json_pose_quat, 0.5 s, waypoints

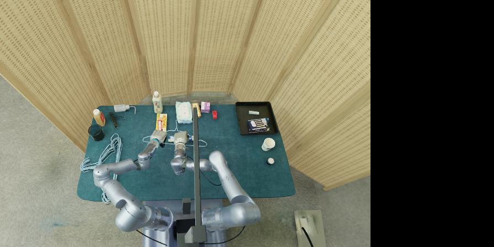R 458 43 126, 1 23 -97, 100 -7 0, 26, tips -11 96 124, -22 122 147, -25 78 87, -35 84 69, -49 88 54. L 465 143 123, -4 -25 -97, 99 -12 -1, 4, tips -13 89 119, 0 100 153, 12 71 98, 28 78 86, 43 81 74. Camera -102 38 1413, 49 -2 -87, 0 -100 2
{"right": {"position": [0.458, 0.043, 0.126], "rotation": [0.080, -0.726, -0.678, -0.083], "gripper": 0.026, "thumb": [-0.011, 0.096, 0.124], "index": [-0.022, 0.122, 0.147], "middle": [-0.025, 0.078, 0.087], "ring": [-0.035, 0.084, 0.069], "little": [-0.049, 0.088, 0.054]}, "left": {"position": [0.465, 0.143, 0.123], "rotation": [0.083, 0.743, 0.657, -0.099], "gripper": 0.004, "thumb": [-0.013, 0.089, 0.119], "index": [0.000, 0.100, 0.153], "middle": [0.012, 0.071, 0.098], "ring": [0.028, 0.078, 0.086], "little": [0.043, 0.081, 0.074]}}

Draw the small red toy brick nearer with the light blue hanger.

{"right": {"position": [0.458, 0.044, 0.122], "rotation": [0.079, -0.726, -0.679, -0.083], "gripper": 0.022, "thumb": [-0.011, 0.096, 0.125]}, "left": {"rotation": [0.082, 0.743, 0.657, -0.098], "gripper": 0.000, "thumb": [-0.013, 0.089, 0.120], "index": [0.000, 0.100, 0.154]}}
